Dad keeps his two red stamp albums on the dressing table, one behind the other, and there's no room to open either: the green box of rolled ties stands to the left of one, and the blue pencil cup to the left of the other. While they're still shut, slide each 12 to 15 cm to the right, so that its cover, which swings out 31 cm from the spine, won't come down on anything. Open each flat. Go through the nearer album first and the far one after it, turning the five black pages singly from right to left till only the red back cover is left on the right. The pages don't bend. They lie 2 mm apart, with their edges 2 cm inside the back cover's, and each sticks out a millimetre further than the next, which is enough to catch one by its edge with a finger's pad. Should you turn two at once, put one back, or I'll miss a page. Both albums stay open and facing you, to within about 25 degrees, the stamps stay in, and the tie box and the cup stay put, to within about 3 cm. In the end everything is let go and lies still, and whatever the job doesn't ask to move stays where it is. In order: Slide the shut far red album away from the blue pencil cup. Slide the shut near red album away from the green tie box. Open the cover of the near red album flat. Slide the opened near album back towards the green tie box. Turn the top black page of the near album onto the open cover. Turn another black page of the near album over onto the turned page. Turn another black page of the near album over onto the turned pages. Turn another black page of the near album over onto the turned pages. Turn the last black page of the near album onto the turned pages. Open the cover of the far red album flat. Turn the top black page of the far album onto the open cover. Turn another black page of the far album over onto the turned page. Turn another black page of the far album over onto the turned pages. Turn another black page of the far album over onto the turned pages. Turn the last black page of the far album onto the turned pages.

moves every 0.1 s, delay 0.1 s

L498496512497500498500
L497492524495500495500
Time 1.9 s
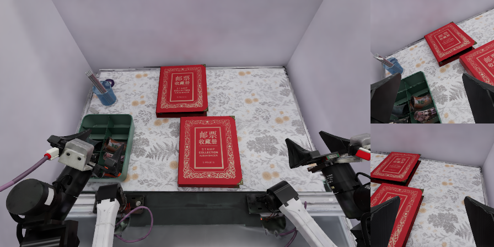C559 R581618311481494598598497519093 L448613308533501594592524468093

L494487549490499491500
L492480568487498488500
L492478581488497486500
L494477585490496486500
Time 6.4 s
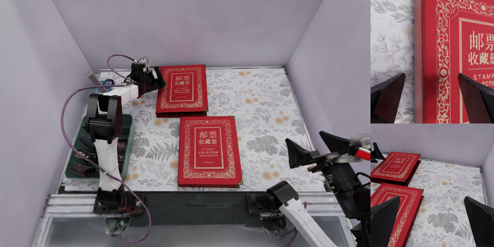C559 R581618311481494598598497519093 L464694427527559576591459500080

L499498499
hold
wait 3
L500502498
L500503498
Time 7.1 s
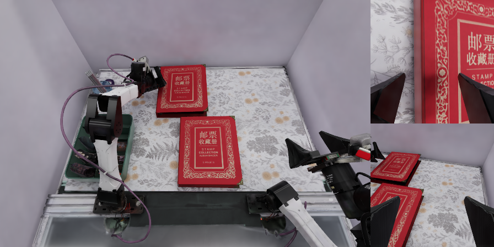C559 R581618311481494598598497519093 L464693427527559576591459500080

L500503498
L500503498
L503509499
L506515499
L508522499
L511528499
L516533499
L519539497
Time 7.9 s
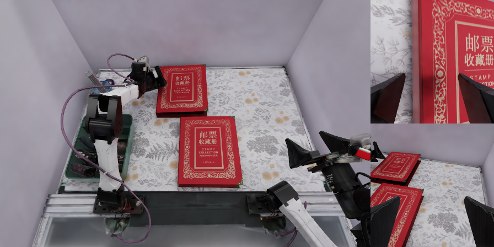C559 R581618311481494598598497519093 L465692428527557577591458499080

L523539496497501500500
L524539495496501500500
L530537493495501500500
L535534493495500500500
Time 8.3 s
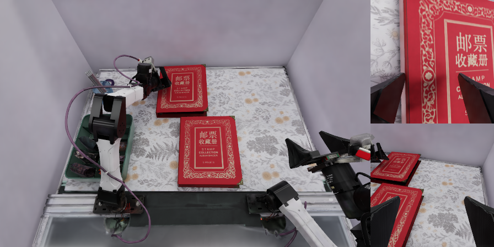C559 R581618311481494598598497519093 L470693428527556579591459498080

L548533492495502499500
L559532491495503498500
L566531490494504497500
L566529490494504497500
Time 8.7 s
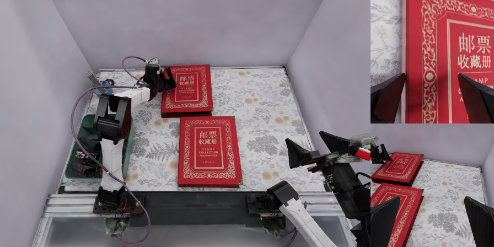C559 R581618311481494598598497519093 L479694427524556579592461499080

L562527491495503497500
L557527491495502498500
L550527492495501498500
L546526493495501498500
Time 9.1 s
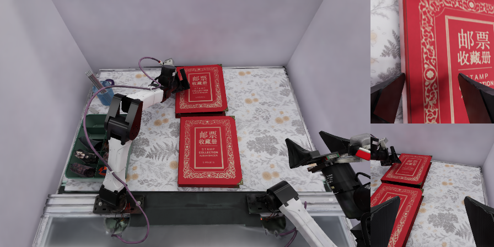C559 R581618311481494598598497519093 L496694426527555579591459497080

L538527493495501499500
L532527494495501499500
L523527494495501499500
L517527494495501499500
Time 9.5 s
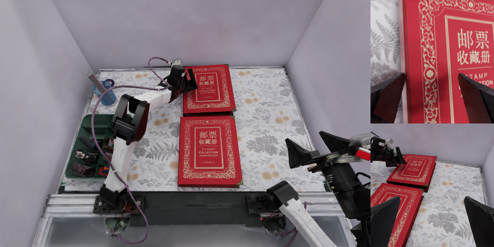C559 R581618311481494598598497519093 L504694425527555579591459497080

L507518490495501500500
L500509485495501500500
L489494477495501501500
L479479468495502502500
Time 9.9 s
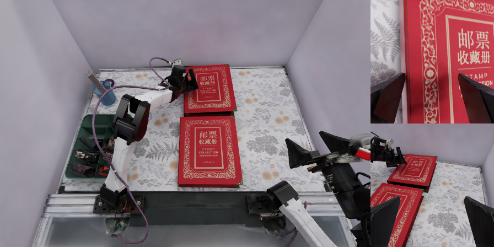C559 R581618311481494598598497519093 L504695424527557578591459499080

L476468459497510506500
L479465454499518508500
L480479449499526512500
L482499445497532516500
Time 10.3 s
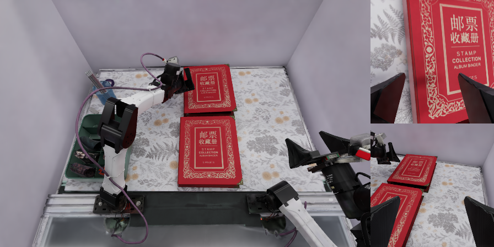C559 R581618311481494598598497519093 L499681413531557576592461491080

L485512441496535519500
L487516439495537520500
L488514438495538519505
L487509439496539518505
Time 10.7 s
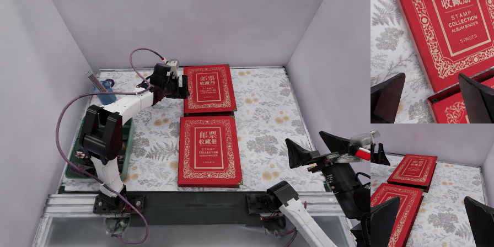C559 R581618311481494598598497519093 L494677397543563564590474465081

L486511438496539518505
L485516436496539518500
L486524433495539519500
L486529432494540519500
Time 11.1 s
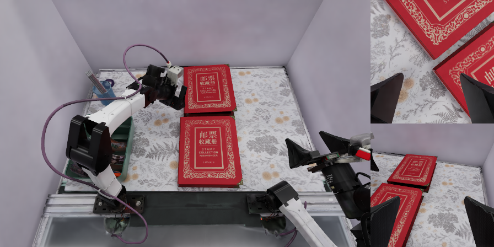C559 R581618311481494598598497519093 L490673382552570550576488437086

L487532432494540519500
L487534433494540518500
L489535431493540518500
L490534431493540517500
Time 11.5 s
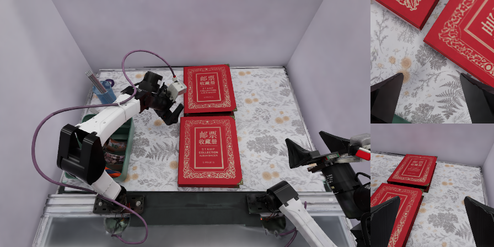C559 R581618311481494598598497519093 L484677366552579532553500415086

L490533432493540517506
L488532433493539516506
L490537440493534515505
L491542448493529513500
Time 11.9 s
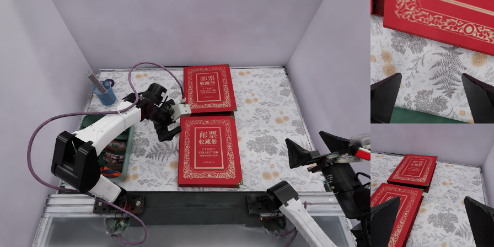C559 R581618311481494598598497519093 L482682349547587514521505402091

L495549462494520510500
L497554475494513508500
L501551486496508505500
L504548494497505503500
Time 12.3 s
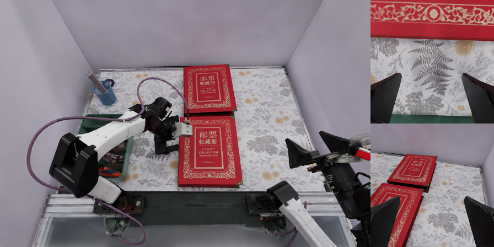C559 R581618311481494598598497519093 L481691339542591503502503400092

L504539496497504503500
L501530495496503503500
L500522495496503503500
L498520493495502503500
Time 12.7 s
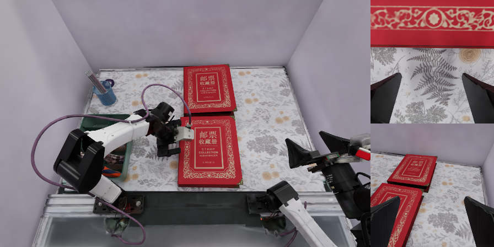C559 R581618311481494598598497519093 L482697340542591504500505400092

L497520490494502504500
L496521489494502504500
L496519489494502504500
L497513492496502503500
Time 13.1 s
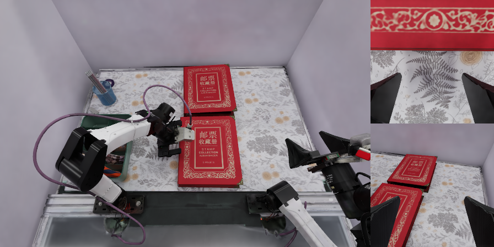C559 R581618311481494598598497519093 L482700339541591502499503400092

L499504497
hold
hold
hold
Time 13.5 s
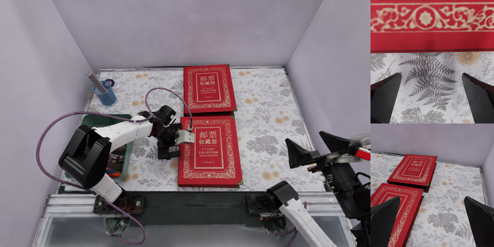C559 R581618311481494598598497519093 L482702338539592500498500400092

L505504499
L509508499
L515511500500500499500
L519511501
L522507503500497498500
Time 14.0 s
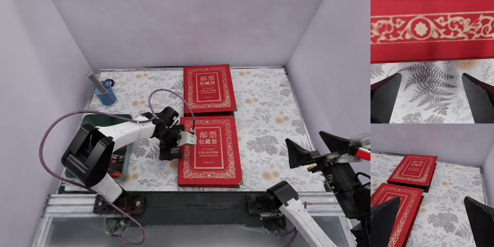C559 R581618311481494598598497519093 L485704337539592498495500400092

L525502504501497497500
L533497506501496497500
L540494508502495497500
L552492509502496495500
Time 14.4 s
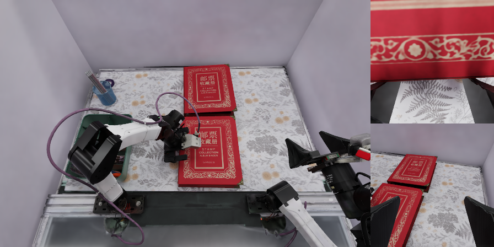C559 R581618311481494598598497519093 L489707336537593498496499400092

L558491507502496494500
L559491507501495494500
L560491508501495493500
L560490509502494493500
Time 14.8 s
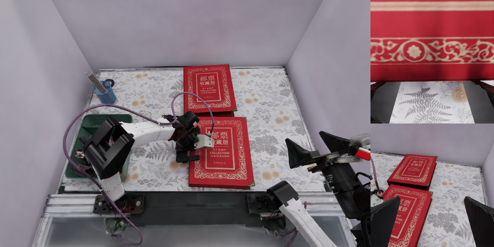C559 R581618311481494598598497519093 L502707335536593498495500400092

L559490508502494493500
L554490508502494494500
L550490508502494494500
R498506504496500497500 L541491508502494494500
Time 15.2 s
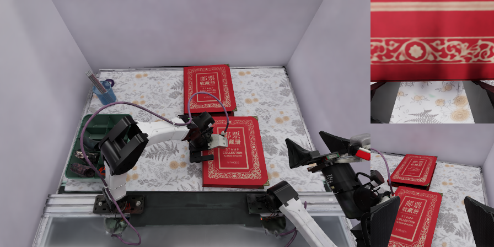C559 R581618311481494598598497519093 L516707335537593499497500400092

R496512509493501494500 L534491508501495495500
R493524517485501489500 L525491507501495495500
R491534525478501484500 L520491508501496495500
R490545529471500481500 L509481507502496495500
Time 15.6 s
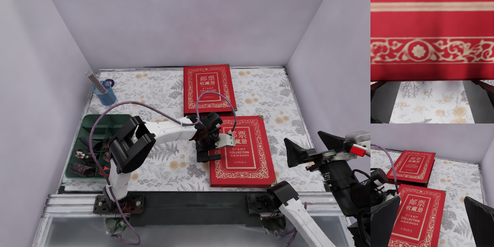C559 R581621313483501598598494517093 L521707335538593499499500400092

R493550528468499481500 L501470507502496496500
R499551522468499485500 L489452507501494496500
R504550517468499489500 L478433508500491495500
R502549511467494496500 L478426513498483489500
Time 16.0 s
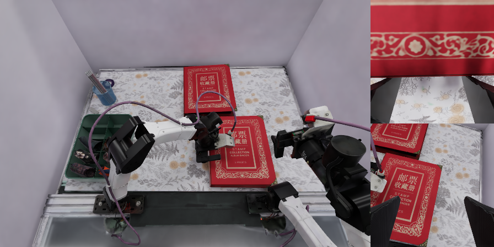C559 R581636323493536593598484514093 L519705335536593499499499400092

R492549507466486501500 L481429518495475483500
R494547503467488506500 L486443517492469480500
R500543499469492509500 L489456512488467479500
R498537495471493515500 L490464509487466478500
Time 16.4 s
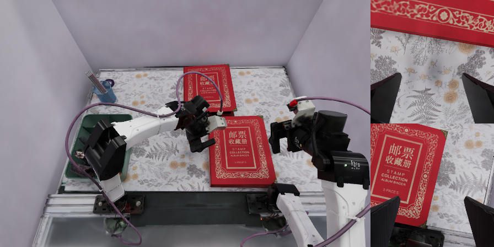C559 R583652327491567574597491521093 L513686340547588507521496402092

R498532493473495519500 L494463511487466476500
R498527492476497523500 L497459514489465475495
R496521492479498526500 L499456516490465474495
R495513493484500529500 L499455516491465473495
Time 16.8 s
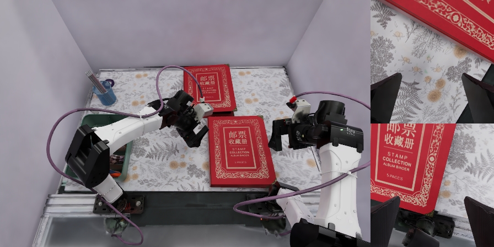C559 R587665327479583551597514518093 L508680343557581514549480415089

R494507494487501532500 L498456517491465473500
R494501496491504533500 L497456518491465473500
R494497498494506534500 L497455520492465473500
R493500499498506530500 L496455520492465473500
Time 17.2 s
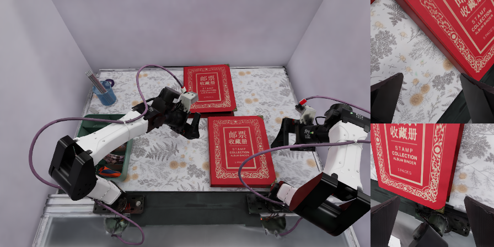C559 R590672326458582538590544505093 L505672346565571527568462438087

R493505501500505526500 L493454521492464474500
R490516500501503519500 L491454524493463474495
R487527498501501514500 L489453525493462475495
R488534499502500510500 L488454526493463475495
